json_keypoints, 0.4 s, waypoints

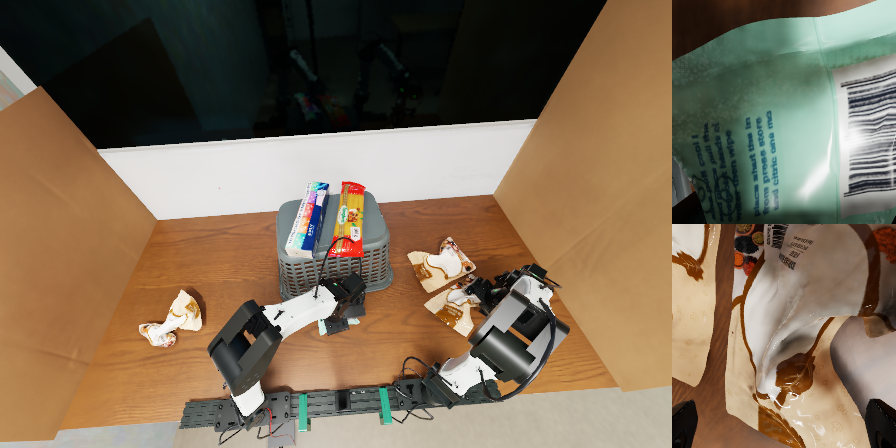R 230 -449 83, 35 16 -92, -75 -54 -38, 78. L 223 7 57, 14 3 -99, -97 -18 -15, 60. Camera -63 2 894, 63 -3 -77, -9 -100 -3
{"right": {"points": [187.8, -468.6, 193.9, 266.7, -422.5, 101.8, 193.0, -476.1, 64.5]}, "left": {"points": [205.2, 3.7, 175.4, 183.9, -0.1, 50.9, 261.3, 14.2, 62.6]}}

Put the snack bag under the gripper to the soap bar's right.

{"right": {"points": [190.4, -464.6, 163.5, 265.8, -416.4, 69.8, 191.1, -467.7, 34.1]}, "left": {"points": [203.7, 6.3, 161.3, 182.1, 5.1, 37.4, 255.7, 18.5, 47.4]}}
